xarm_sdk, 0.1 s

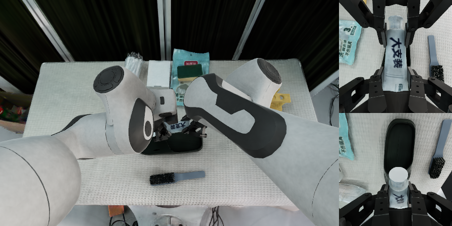R 438 -40 179, -6 45 -89, -99 -12 0, 27. L 430 25 172, 5 -34 -94, -99 -12 -1, 38. Camera 186 6 855, 40 1 -92, 5 -100 0
right.set_servo_cartesian([438.5, -39.7, 178.8, 180.0, 27.3, -83.1])
right.set_gripper_position(272)
left.set_servo_cartesian([430.4, 24.7, 172.0, -179.6, -20.0, -83.1])
left.set_gripper_position(377)

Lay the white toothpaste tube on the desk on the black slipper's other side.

right.set_servo_cartesian([439.5, -39.6, 178.8, 180.0, 27.3, -83.1])
right.set_gripper_position(0)
left.set_servo_cartesian([429.5, 25.4, 174.2, -179.6, -20.4, -83.0])
left.set_gripper_position(648)
